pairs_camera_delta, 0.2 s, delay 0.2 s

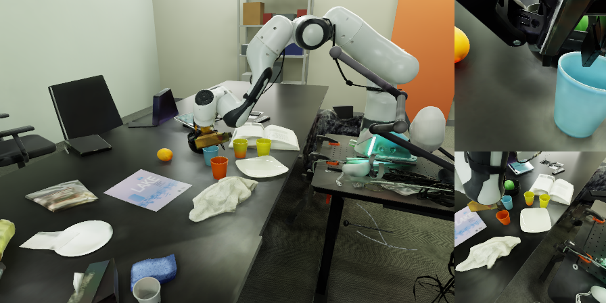R -109 -27 1378, -6 50 86, 95 -24 21, 29. Camera 614, -1 -92 -38

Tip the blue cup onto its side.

position x=-3 y=+12 z=+26 rotation rx=-0.3 ry=-0.1 rz=-0.1 grip=-1
